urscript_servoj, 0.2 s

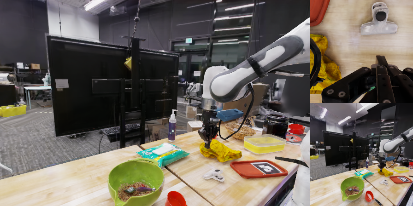R joints 3 -32 4 -160 3 128 4, 345 40 119, 0 1 -100, 1 100 1, 0. Camera -16 611 419, 79 -59 -18, -59 -81 3
servoj([0.0500, -0.5574, 0.0627, -2.7865, 0.0579, 2.2403, 0.0773])
rq_move(255)

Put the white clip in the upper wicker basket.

servoj([0.0560, -0.5024, 0.0660, -2.7367, 0.0607, 2.1366, 0.0713])
rq_move(139)
